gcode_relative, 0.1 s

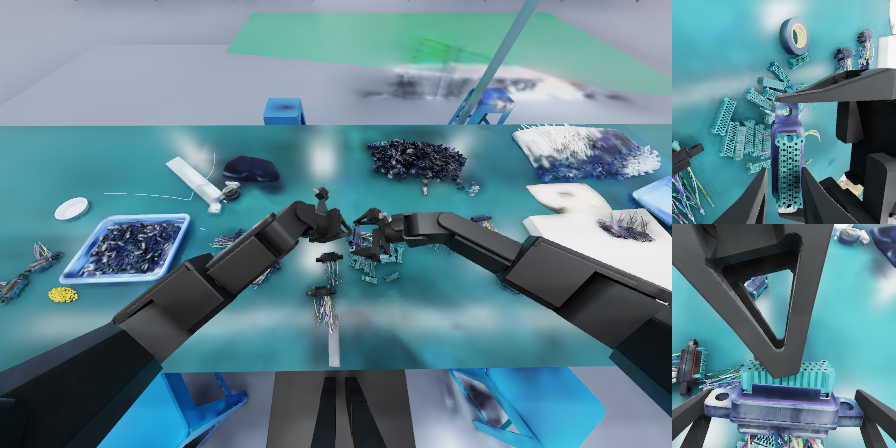R 459 -34 138, 11 86 -49, 99 -12 1, 93. L 461 -4 160, 14 -70 -70, -8 -71 70, 22. Base. Camera 219 25 628, 50 0 -87, 0 -100 0

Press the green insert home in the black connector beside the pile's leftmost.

T1 G91 G1 X0.4 Y1.8 Z0.9 A0.4 B-0.2 C0.1 S51.8
T2 G91 G1 X1.5 Y0.8 Z1.0 A0.0 B-0.2 C0.1 S24.0
